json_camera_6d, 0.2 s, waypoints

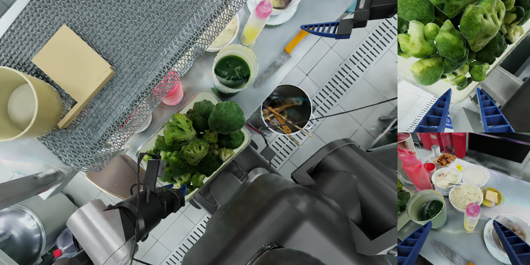R 267 -299 461, -81 -20 56, 22 -98 -3, 102. L -65 170 602, 37 -7 93, 93 -5 -38, 41. Camera 760, 1 2 -100
{"right": {"position": [0.267, -0.299, 0.461], "rotation": [-0.552, -0.098, -0.828, 0.218, -0.975, -0.030], "gripper": 0.102}, "left": {"position": [-0.065, 0.170, 0.602], "rotation": [-0.072, -0.996, -0.044, 0.925, -0.051, -0.376], "gripper": 0.041}}

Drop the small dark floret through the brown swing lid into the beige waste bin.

{"right": {"position": [0.267, -0.299, 0.461], "rotation": [-0.552, -0.098, -0.828, 0.218, -0.975, -0.030], "gripper": 0.102}, "left": {"position": [-0.066, 0.175, 0.605], "rotation": [-0.108, -0.994, -0.028, 0.918, -0.089, -0.387], "gripper": 0.040}}
